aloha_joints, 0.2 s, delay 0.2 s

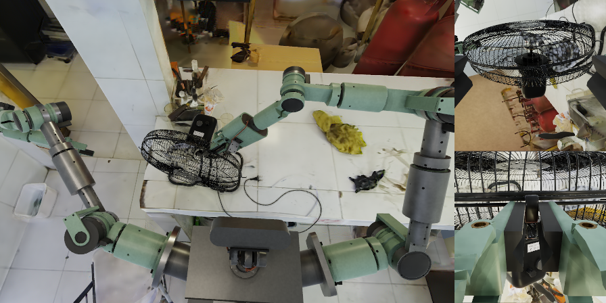R joints 44 75 -7 -85 133 52 -87, 312 97 472, 5 58 -81, 13 80 58, 9. L joints -24 39 -51 60 -55 132 -100, 330 586 359, -10 -97 -23, 21 21 -95, 75. Camera -114 37 1235, 47 3 -88, 6 -100 0
[-0.426, 0.682, -0.893, 1.042, -0.966, 2.303, -1.752, 1.00, 0.764, 1.304, -0.125, -1.483, 2.324, 0.910, -1.520, 0.12]

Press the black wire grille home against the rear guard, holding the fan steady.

[-0.426, 0.682, -0.893, 1.042, -0.966, 2.303, -1.752, 1.00, 0.757, 1.307, -0.125, -1.477, 2.324, 0.908, -1.523, 0.00]
